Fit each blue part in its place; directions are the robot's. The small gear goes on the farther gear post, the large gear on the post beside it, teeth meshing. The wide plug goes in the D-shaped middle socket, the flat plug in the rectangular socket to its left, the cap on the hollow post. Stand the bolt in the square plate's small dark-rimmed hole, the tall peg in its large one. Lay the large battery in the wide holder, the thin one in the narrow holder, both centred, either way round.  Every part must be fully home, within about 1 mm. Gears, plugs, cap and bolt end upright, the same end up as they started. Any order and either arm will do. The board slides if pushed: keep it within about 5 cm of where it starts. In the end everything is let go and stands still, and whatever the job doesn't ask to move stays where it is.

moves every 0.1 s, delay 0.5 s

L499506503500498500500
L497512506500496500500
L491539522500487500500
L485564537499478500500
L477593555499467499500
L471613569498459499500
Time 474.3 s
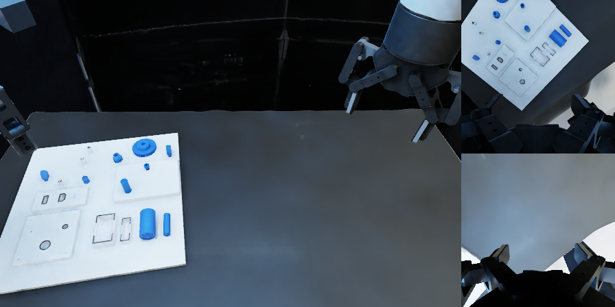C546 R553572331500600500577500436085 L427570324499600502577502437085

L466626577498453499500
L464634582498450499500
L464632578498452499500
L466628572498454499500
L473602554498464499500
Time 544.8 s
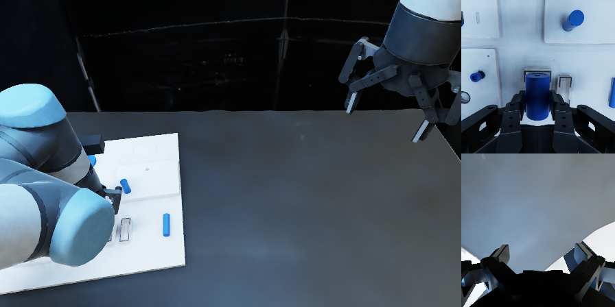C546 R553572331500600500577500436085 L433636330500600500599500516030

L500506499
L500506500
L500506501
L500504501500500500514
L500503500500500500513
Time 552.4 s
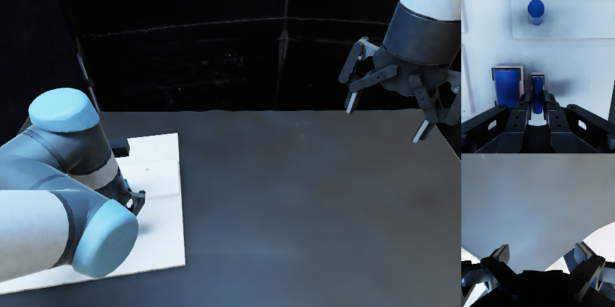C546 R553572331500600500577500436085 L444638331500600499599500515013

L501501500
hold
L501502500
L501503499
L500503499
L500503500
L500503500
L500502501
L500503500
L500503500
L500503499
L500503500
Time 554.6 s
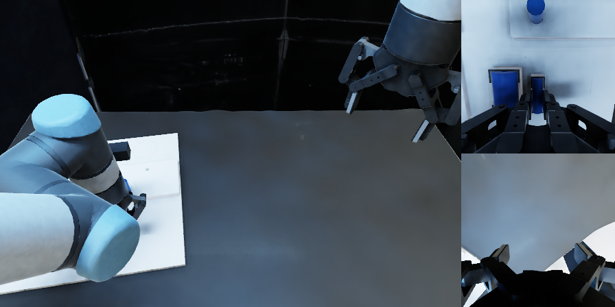C546 R553572331500600500577500436085 L444641331501600500599499515021

L500493500
L500487500
L500472501
L501459501
L500461506501500500511
L499467510501500500511
L495478530501500500511
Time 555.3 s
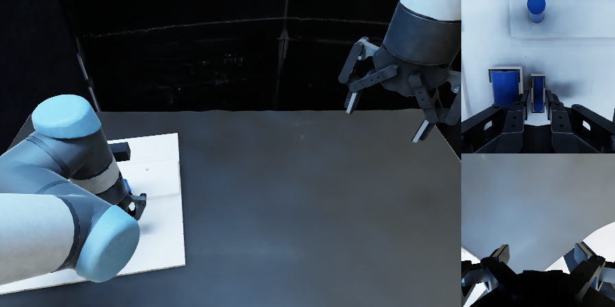C546 R553572331500600500577500436085 L444640330500600499599500515021

L491486548501500500510
L487492565
L485496575
L486498564
L489499551
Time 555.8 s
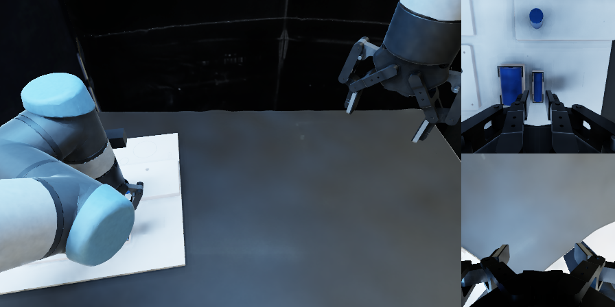C546 R553572331500600500577500436085 L444631332500600499599500515032

L492500533
L495500519
L497500510
L498500505
L498500503
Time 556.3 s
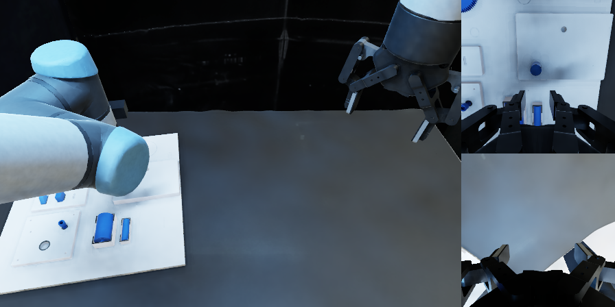C546 R553572331500600500577500436085 L441629351500600500599500515032

L499500502
hold
hold
hold
hold
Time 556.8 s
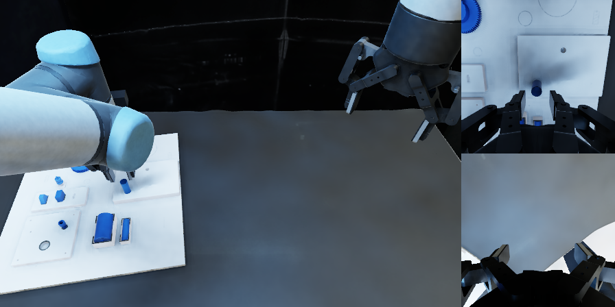C546 R553572331500600500577500436085 L440629355500600500599500515032

hold
L500502499
L500504499
L500511499
L499517499
L499523499
L499526499
L500523499
L500518499
L500512499
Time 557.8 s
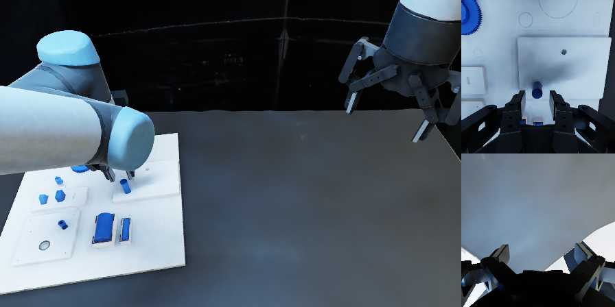C546 R553572331500600500577500436085 L440630356500600500599500515032

L500508499
L500504499500500500494
L500503499500500500494
L500502499500500500492
hold
